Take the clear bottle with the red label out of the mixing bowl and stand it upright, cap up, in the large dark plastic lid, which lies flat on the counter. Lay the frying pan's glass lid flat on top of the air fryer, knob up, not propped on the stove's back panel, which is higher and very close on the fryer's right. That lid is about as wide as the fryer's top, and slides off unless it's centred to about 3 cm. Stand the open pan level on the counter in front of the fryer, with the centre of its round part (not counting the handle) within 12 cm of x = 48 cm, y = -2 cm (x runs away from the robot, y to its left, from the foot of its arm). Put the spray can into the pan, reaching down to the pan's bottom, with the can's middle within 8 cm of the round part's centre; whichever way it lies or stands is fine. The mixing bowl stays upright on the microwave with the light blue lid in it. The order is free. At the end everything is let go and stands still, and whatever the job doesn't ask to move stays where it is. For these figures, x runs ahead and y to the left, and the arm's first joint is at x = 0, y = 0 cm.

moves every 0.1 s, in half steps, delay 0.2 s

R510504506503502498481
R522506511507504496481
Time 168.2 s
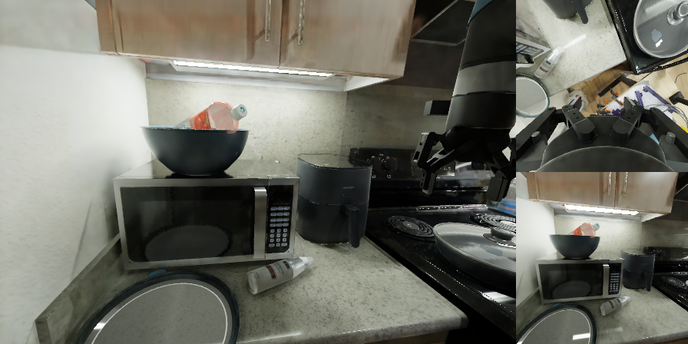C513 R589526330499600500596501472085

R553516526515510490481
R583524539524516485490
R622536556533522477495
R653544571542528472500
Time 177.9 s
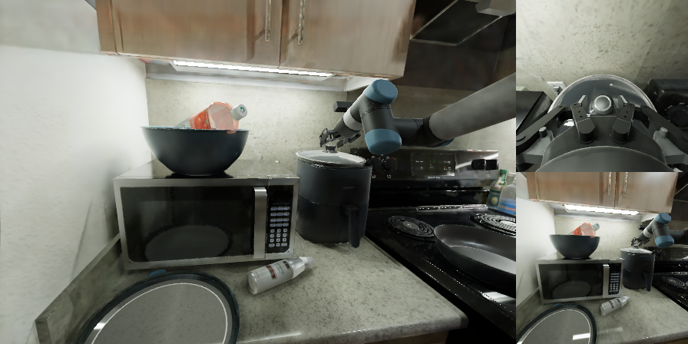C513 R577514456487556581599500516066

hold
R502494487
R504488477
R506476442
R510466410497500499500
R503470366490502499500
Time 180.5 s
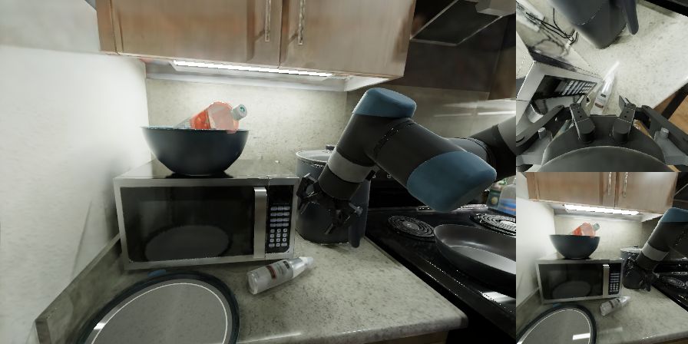C513 R535561362480588543564545438066

R448622526481536531500
R464598529487524521500
R474578528492514514500
R486552519497508506500
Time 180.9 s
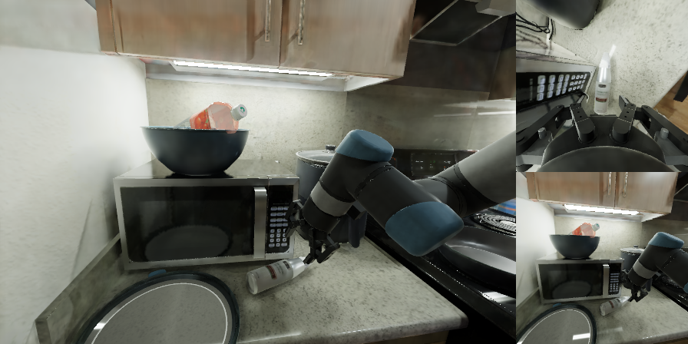C513 R529574363475588540547547425066

R492532514
R496518509
R498510505
R499506503
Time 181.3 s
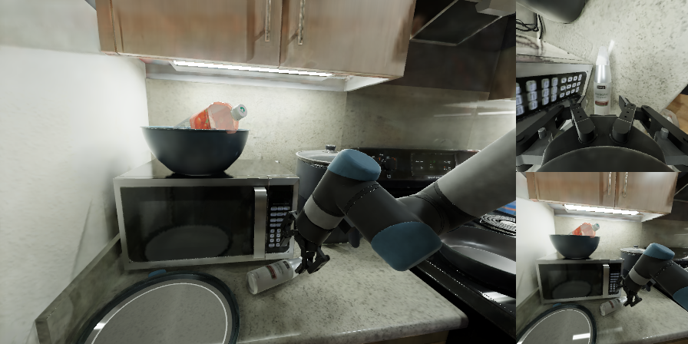C513 R527580365474588539544547423066

R500504500
hold
hold
hold
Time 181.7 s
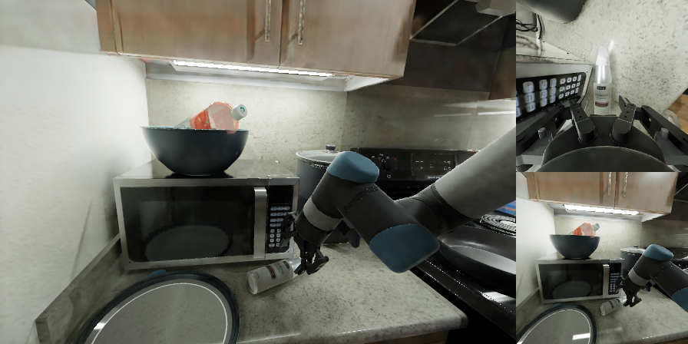C513 R527580365474588539543547423066

hold
R502506503498500501495
R502510508497500499495
R501516511497500499495
R501520513
R499524514
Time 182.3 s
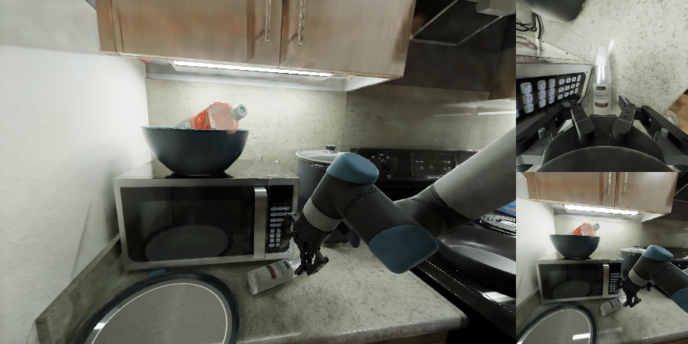C513 R527581366474588539543547423061

R497524515
R494526515
R493526516
R493526516
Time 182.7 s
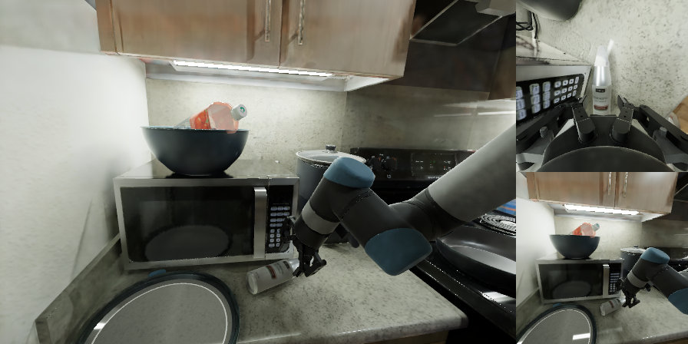C513 R526584367474589538544546423061

R493526516
R493526516
R492526514
R492526514
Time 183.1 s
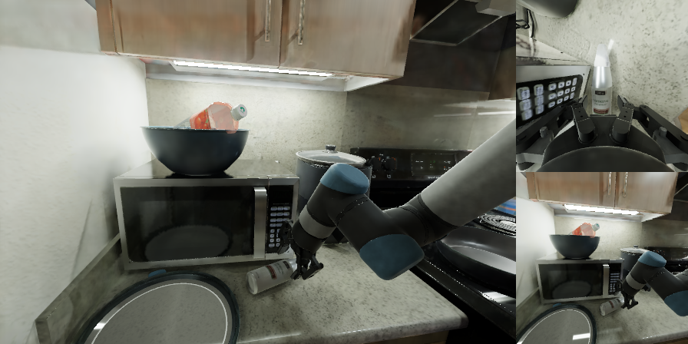C513 R526588369474589538544546423061

R492526514
R492526514
R492526514
R492526514
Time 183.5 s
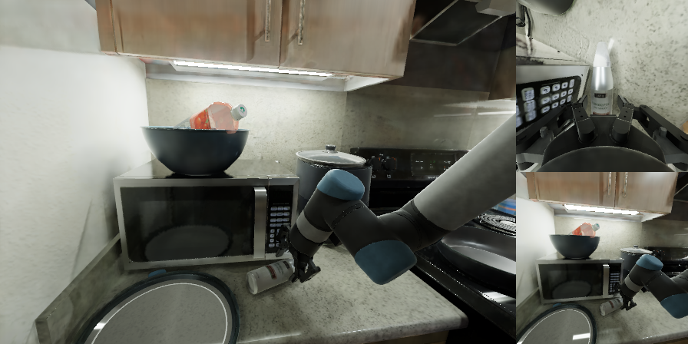C513 R525591370474589538543546423061

R492526514
R491524512
R491522512
R493516508
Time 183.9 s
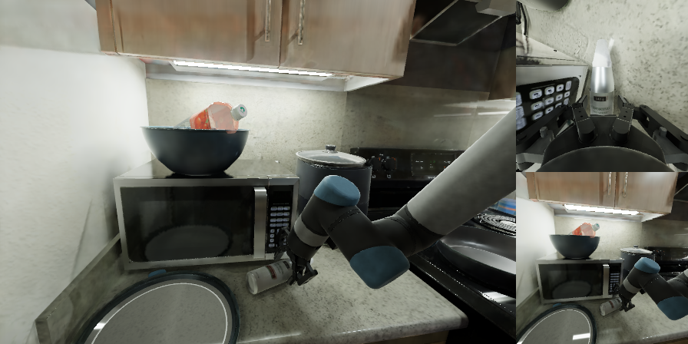C513 R524594372474589538543546423061

R495510507
R497506504501500502460
R497502504501500502460
R498500501500500500460
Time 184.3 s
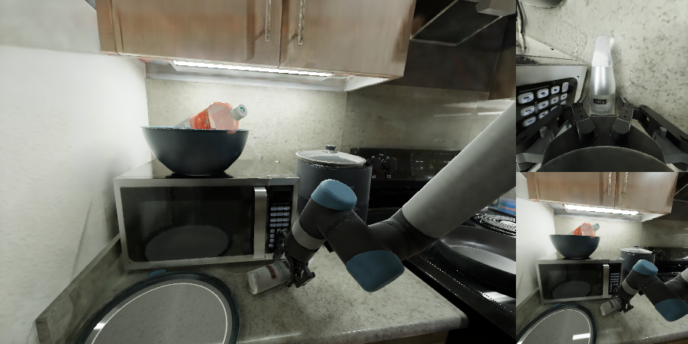C513 R523596373474589538543546423061

hold
R500500500500500500460
R500500500500500500460
R503488494500500500460
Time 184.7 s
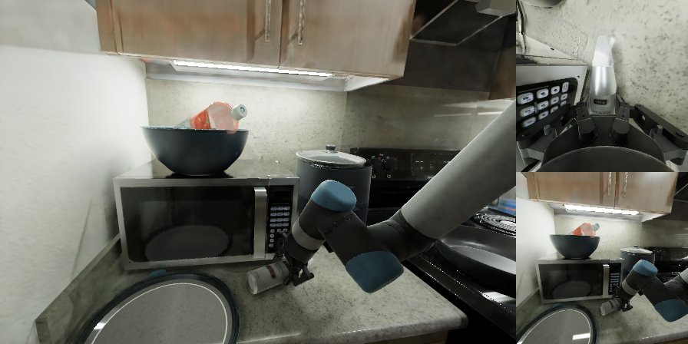C513 R523596373474589539543546423050

R508476489
R518442474
R526410460
R538372445
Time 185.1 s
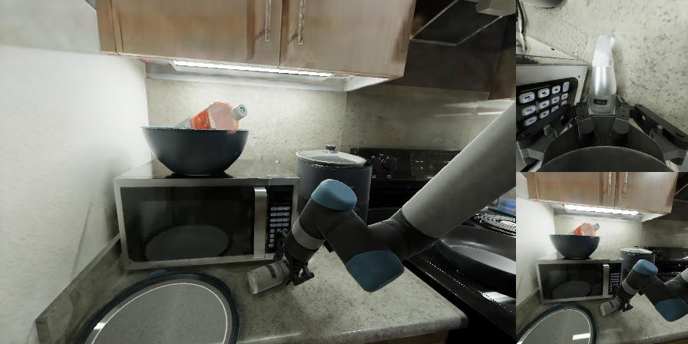C513 R524593372474589538543546423050

R547346433
R573344434501490497490
R596350438500482496490
R639378453500462488490
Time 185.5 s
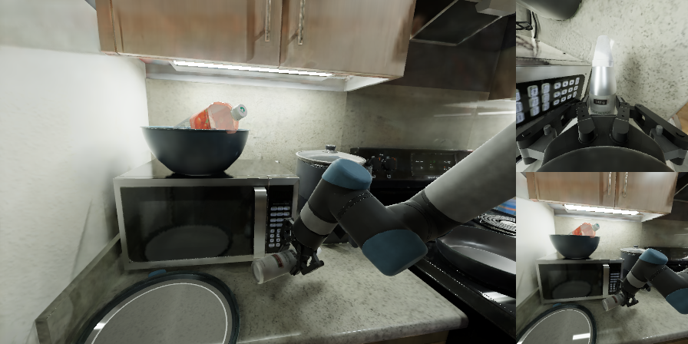C513 R528579366474589538544546423050

R671402467498446485490
R699432484498430480490
R716454494499420478490
R726470503500412475490
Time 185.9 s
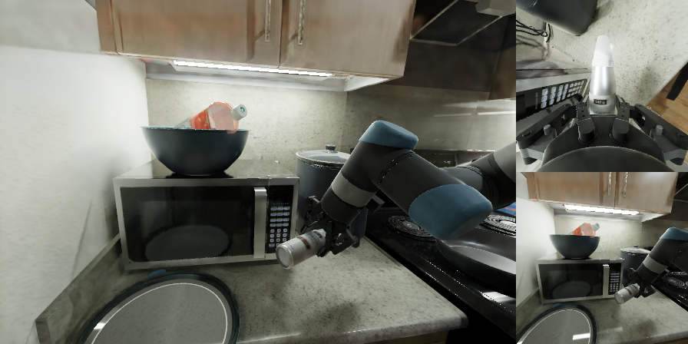C513 R548564361472591532562542434050

R729480506500406475490
R731484509499402473490
R734486510499398473490
R736486513498394471490
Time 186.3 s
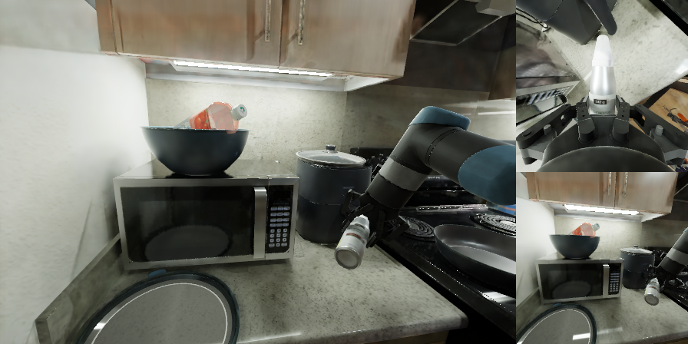C513 R572562362473594522584535457050

R739484514498392471490
R741484515500392470490
R744484516499390469490
R744484516497392470490
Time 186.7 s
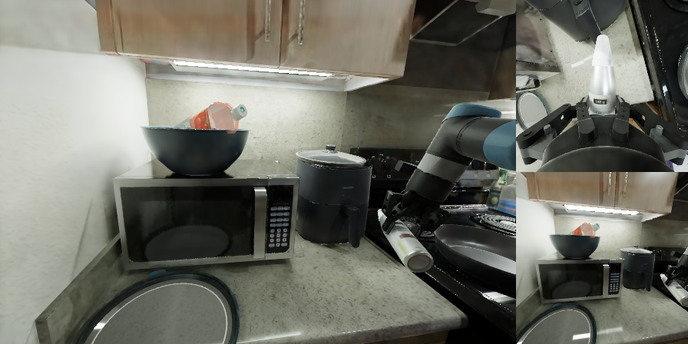C513 R603560364478597509598522502050

R743486514497396470490
R741486515498400471490
R740486516498402471490
R730496514497410474490
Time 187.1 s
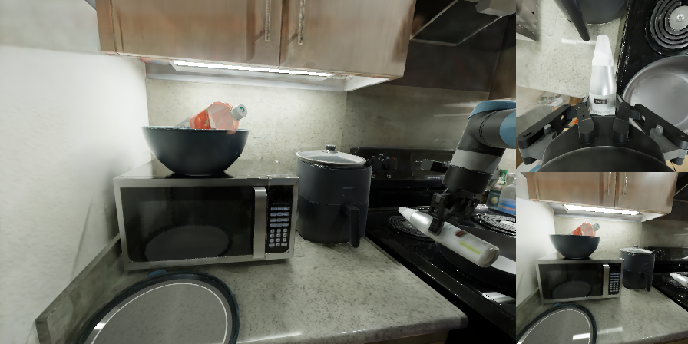C513 R628559366487599502591511540050

R719506516498416476490
R680532512498432480490
R645556509498446485490
R597580506499466489490
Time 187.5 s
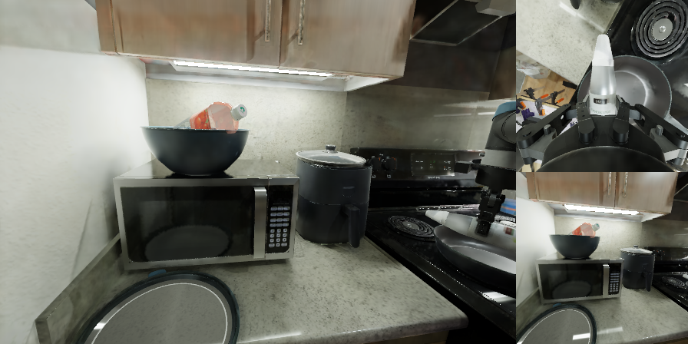C513 R657560368499600498569502572050

R561598503499480494490
R532596500500490496490
R517590497
R507572496
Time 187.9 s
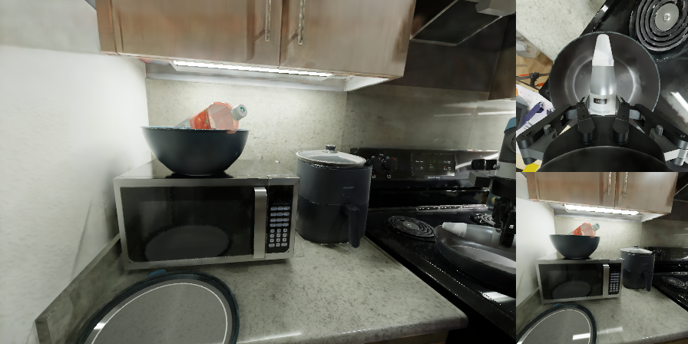C513 R666569369502600498561500580050

R504558495
R503540496
R503526496
R501516497
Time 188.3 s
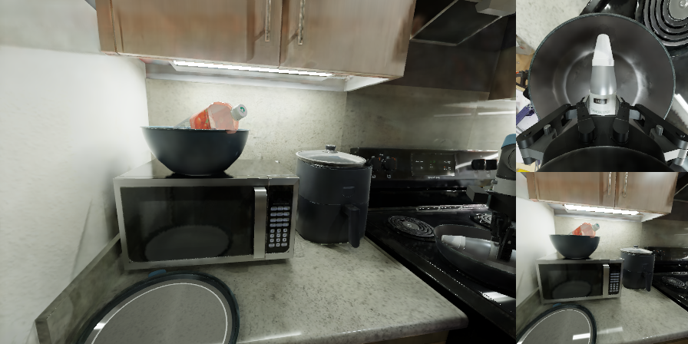C513 R667577369503600498560500580050

R501510497
R500506496498500501516
R500504496498500501516
R501502497500500500516
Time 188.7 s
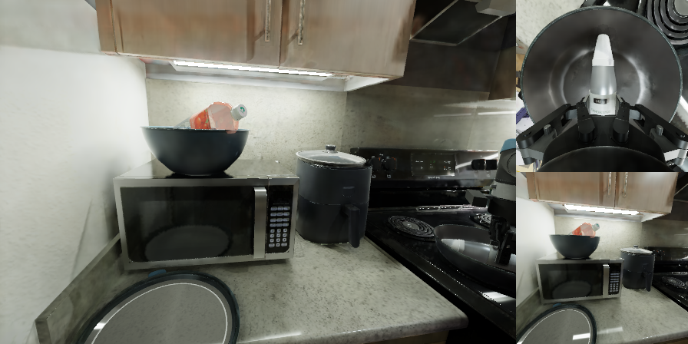C513 R667579369503600498560500580050

R501500497500500500516
R501500497500500500513
hold
hold
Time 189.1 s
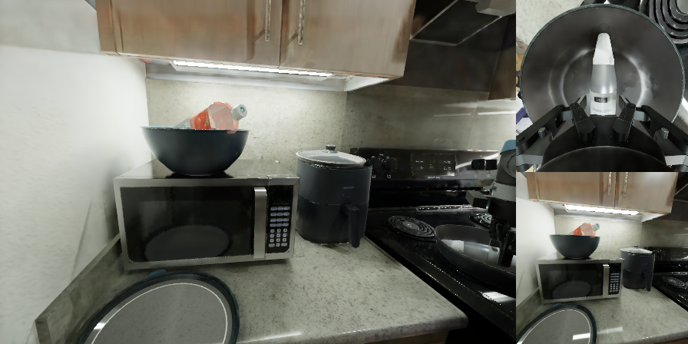C513 R667579369503600498560500580066

R500484500
R501472502
R500434504
R503400505
R514382524496498505482
R521374541490498508482
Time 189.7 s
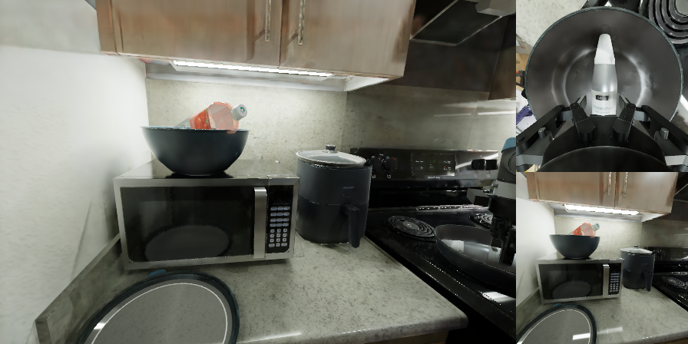C513 R667575369502600497560501580066

R542400580479494516482
R559428611471492523490
R573462640464490529500
R582488656459490534500
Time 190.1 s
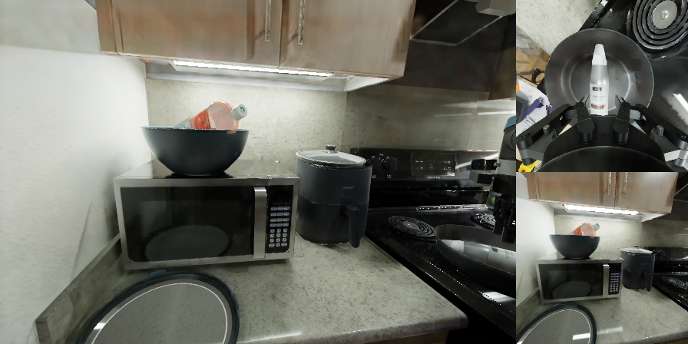C513 R671562374498600492559508581048

R576504650461490533500
R569512638465490531500
R550520603472492524500
R534524573478494519500
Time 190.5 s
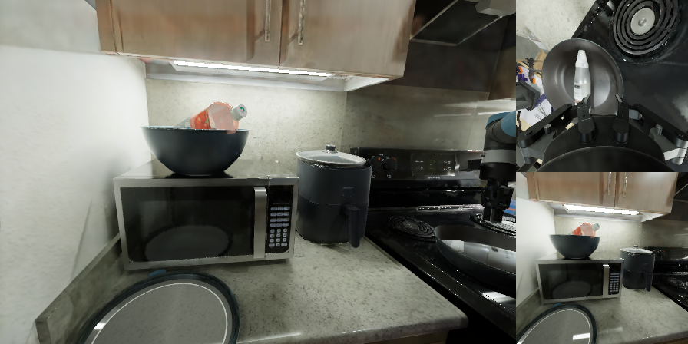C513 R681560392486596475553529580048

R518520545486496512500
R507514526492498507500
R502508515
R499504510
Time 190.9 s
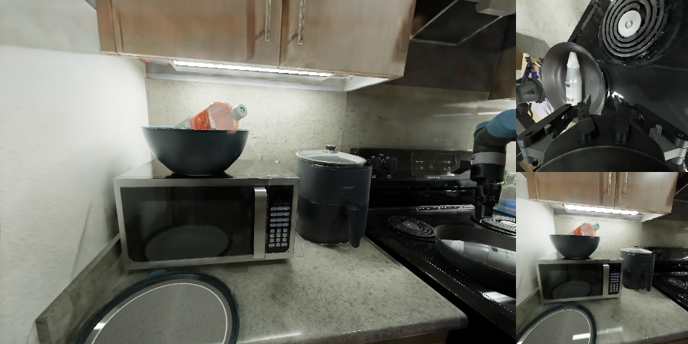C513 R685563400479592466549539578048

R498502508
R497500506
R497500506
R497500504
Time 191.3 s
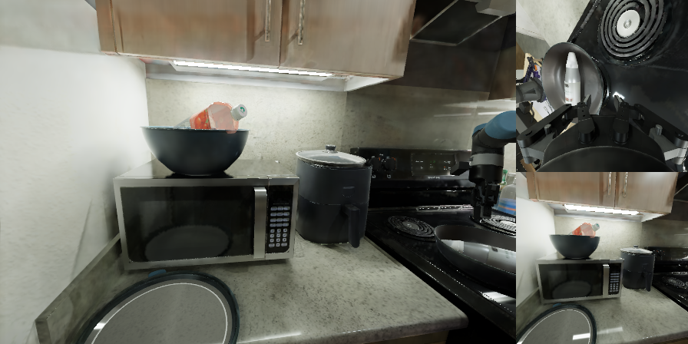C513 R685563401479592466548540578048

hold
hold
hold
hold
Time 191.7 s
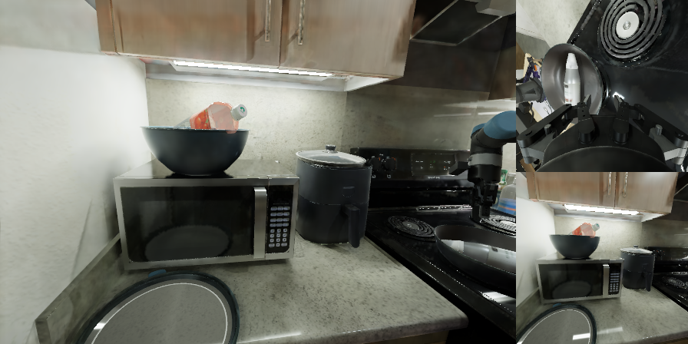C513 R685563401479592466548540578048

R497512495500500500488
R495522491500500500488
R489546481500500500488
R484564475
R481576469
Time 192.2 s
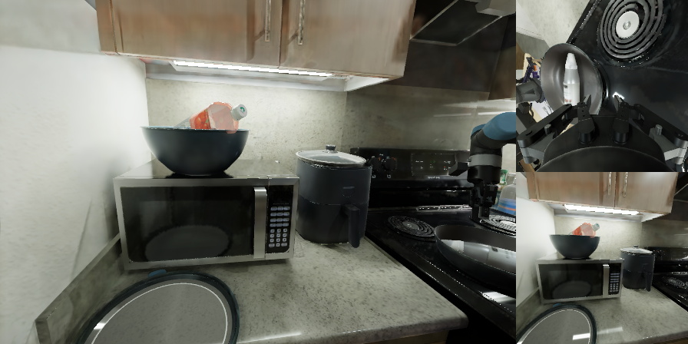C513 R685565401479592466548540578037

R479584466
R483572469
R484558472
R489538481
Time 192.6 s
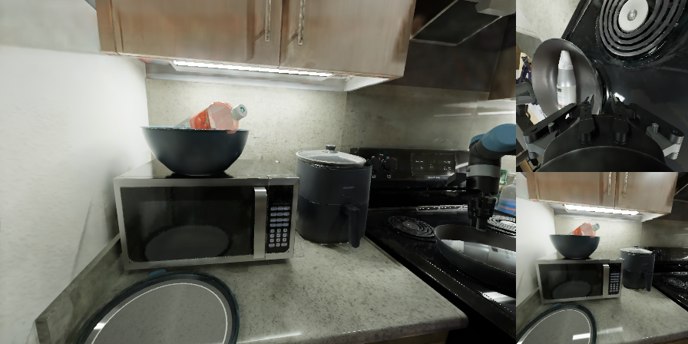C513 R682576397479592466548540578036

R494522485
R497510490
R499504494
R500500496502500499464
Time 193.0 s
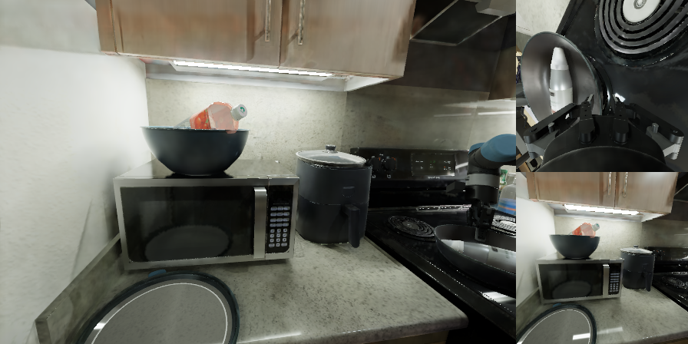C513 R681580395479591466548540578036

R501496497502500499464
R501496497502500499464
R501496497
R501498497500500500479
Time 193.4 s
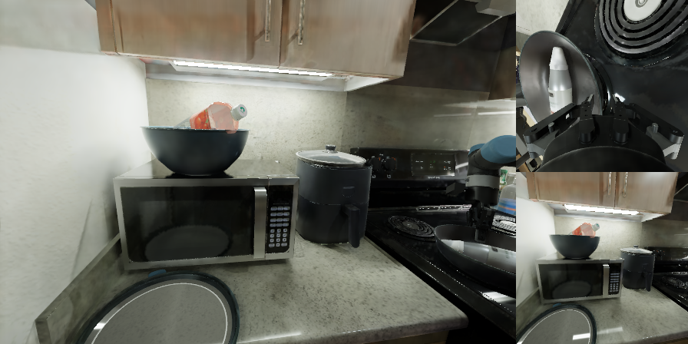C513 R681580395479592466548540578021

R502498499500500500493
R502498499500500500493
R500498500500500500493
R500490500
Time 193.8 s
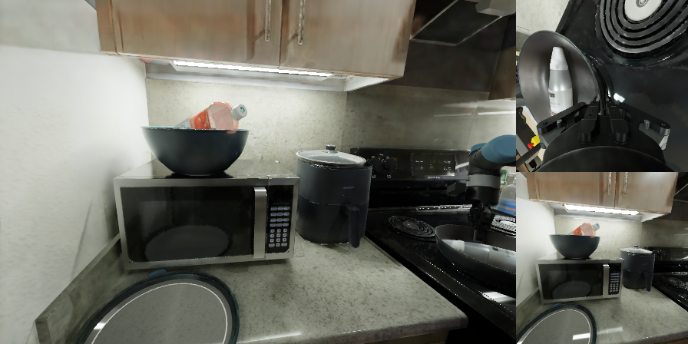C513 R681580395479592466548540578007

R500482500
R492462498500504500493
R486444496
R465440487500514500493
R444442478500522500493
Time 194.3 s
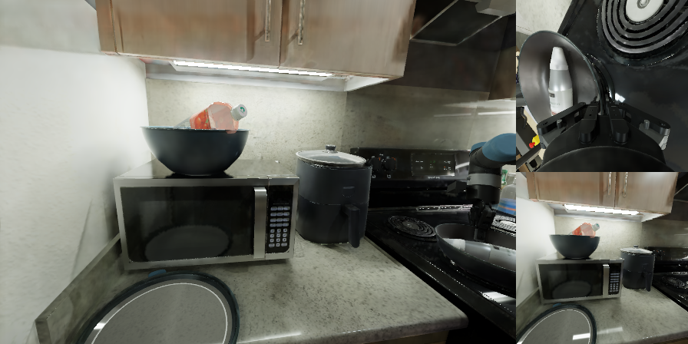C513 R680576394479592466549540578007

R410458465500534500493
R382474451500544500493
R355486441500554500493
R340494433500560500493
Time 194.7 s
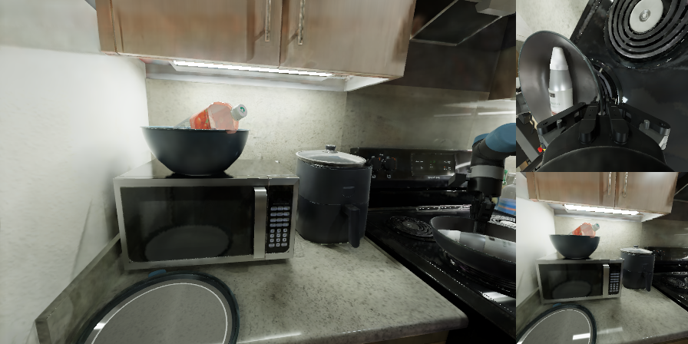C513 R673571391475592469556540572007

R328498428500562500493
R322500427500564500493
R320502426500564500493
R318504427500564500493
